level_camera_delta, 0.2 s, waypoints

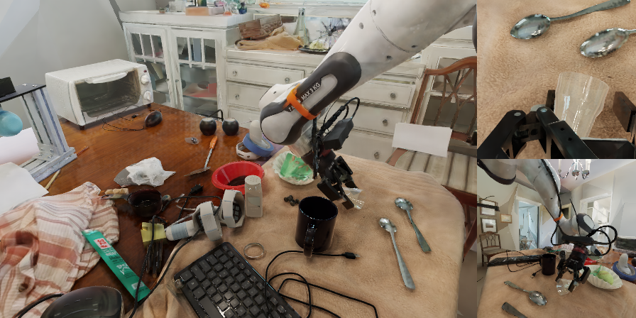R 285 481 601, 63 69 -36, -52 2 -86, 63. Camera 518, -1 51 86, 100 2 0

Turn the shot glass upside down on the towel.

R498501499500510502499
